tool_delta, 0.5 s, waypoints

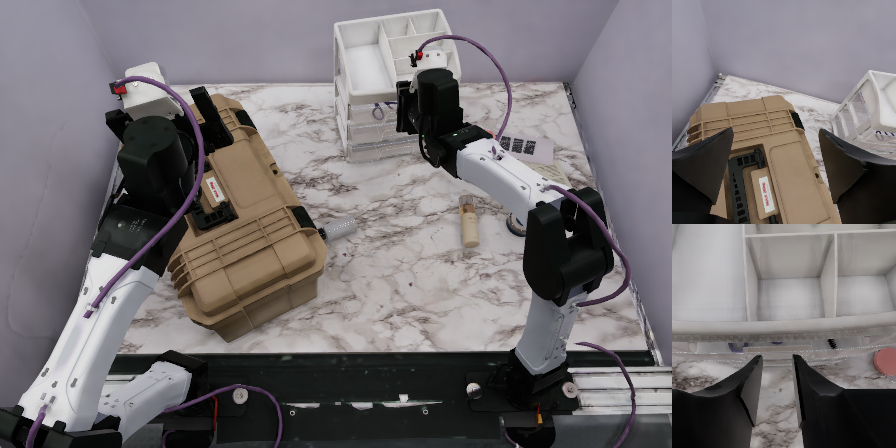R 147 761 694, -17 40 90, 98 1 18, 29. L -232 568 504, -17 8 98, 97 -18 19, 87. Camera 952, 0 87 49, 100 0 0

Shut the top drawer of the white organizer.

R501498513501500498501 L500500500
